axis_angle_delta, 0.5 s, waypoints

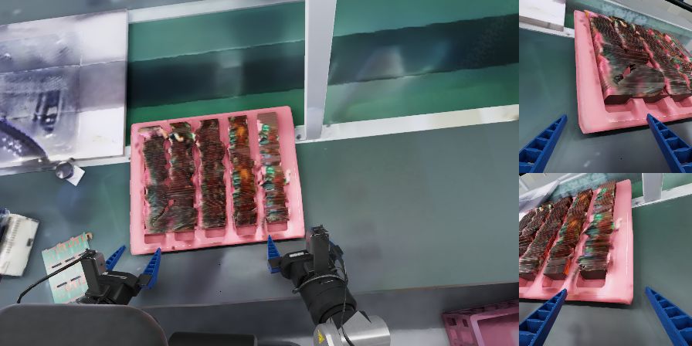R 297 -184 45, 74 37 -56, 23 -92 -31, 101. L 258 173 45, 85 -24 -47, -9 -94 32, 101. Camera 155 -200 987, 30 10 -95, 2 -100 -9

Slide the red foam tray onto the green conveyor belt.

right position: -0.9 0.2 -0.6; rotation: -0.64 -0.52 0.56 4.4
left position: -0.9 -0.2 -0.5; rotation: 0.63 -0.45 -0.63 4.3
